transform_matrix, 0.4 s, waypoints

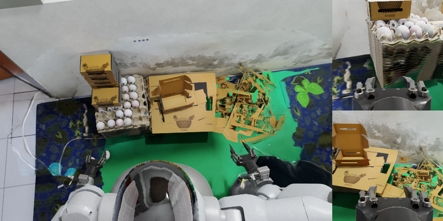R 296 -329 382, 77 23 -60, 29 -96 0, 60. L 259 368 154, 89 -5 -45, -6 -100 0, 61. Camera 72 -9 1478, 32 2 -95, 8 -100 1
right matrix: 0.574 0.290 0.766 0.296 0.175 -0.957 0.231 -0.329 0.800 0.002 -0.601 0.382; gripper: 0.060
left matrix: 0.450 -0.057 0.891 0.259 -0.025 -0.998 -0.051 0.368 0.893 0.000 -0.451 0.154; gripper: 0.061

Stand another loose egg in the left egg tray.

right matrix: 0.575 0.289 0.766 0.296 0.175 -0.957 0.230 -0.330 0.799 0.002 -0.601 0.382; gripper: 0.061
left matrix: 0.670 -0.036 0.742 0.195 -0.028 -0.999 -0.024 0.365 0.742 -0.005 -0.670 0.060; gripper: 0.062
